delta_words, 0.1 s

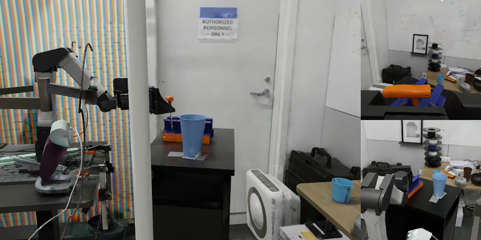R -38 235 1194, 95 -3 32, 32 -4 -95, 40. Camera 359, 0 23 97, 100 0 0

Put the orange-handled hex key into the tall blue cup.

R right 0 close 2
